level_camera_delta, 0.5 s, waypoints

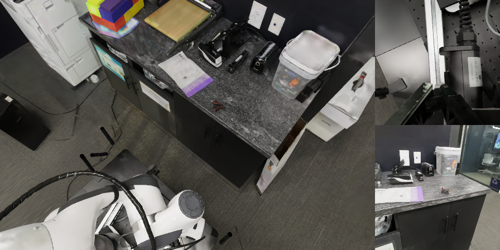R -85 921 53, -29 95 -13, -43 -1 90, 44. Camera 1060, 0 89 46, 100 0 0

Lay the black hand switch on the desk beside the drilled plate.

R503542411493479509459
